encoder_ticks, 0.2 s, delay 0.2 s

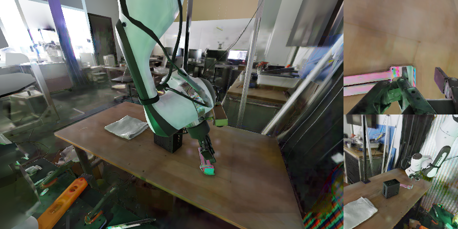R joints -37 27 2 -126 -84 164 -65, 489 -330 60, 16 -46 -87, -94 -33 0, 44. Camera 61 -374 435, 79 42 -45, 48 -88 3
1630,2355,2071,613,1089,3910,1311,44

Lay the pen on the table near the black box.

1610,2309,2068,544,1229,3897,1437,44
